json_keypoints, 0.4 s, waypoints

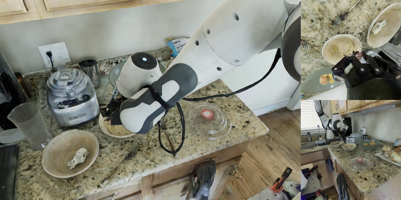R 565 348 126, 35 25 -90, 10 95 30, 35. Camera 19 450 741, 65 -31 -69, -43 -90 0
{"arm": {"points": [523.4, 317.8, 234.6, 562.7, 321.8, 118.1, 568.0, 373.7, 134.5]}}

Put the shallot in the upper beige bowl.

{"arm": {"points": [518.0, 479.4, 230.9, 554.4, 501.6, 118.2, 554.1, 520.8, 123.7]}}
